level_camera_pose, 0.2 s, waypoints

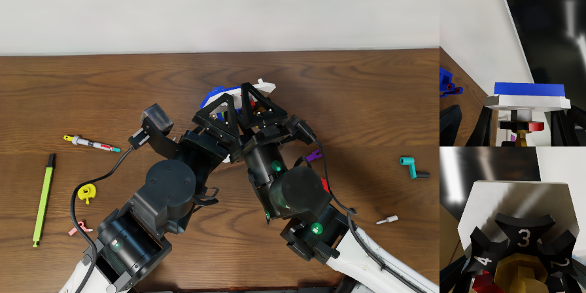R 32 489 279, -36 -14 92, -33 94 1, 72. L -4 486 253, 34 13 93, 34 -94 1, 89. Camera 932, 0 93 38, 100 0 0
R508622320464486592467594501072 L499622313534513593534406501089

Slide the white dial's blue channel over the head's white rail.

R508622320464486592467594501032 L499619315535510593533406498090
